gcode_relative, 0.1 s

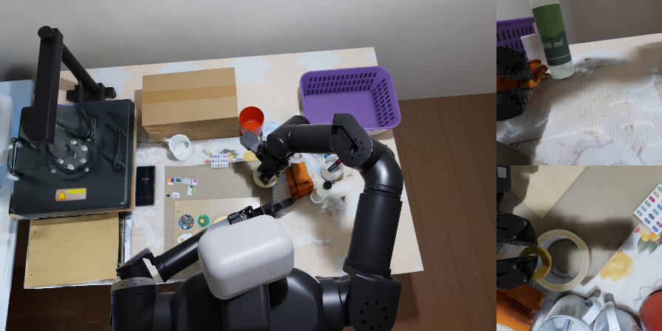R 394 -108 79, 0 0 -100, 64 -76 0, 12. L 316 -186 33, 36 -82 -44, -1 47 -88, 10. Camera 77 -13 1296, 29 -2 -96, -9 -100 -1

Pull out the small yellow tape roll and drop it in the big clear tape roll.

T1 G91 G1 X3.3 Y1.9 Z-0.6 A0.0 B0.0 C0.0 S0.0
T2 G91 G1 X0.0 Y0.0 Z0.0 A0.0 B0.0 C0.0 S0.0
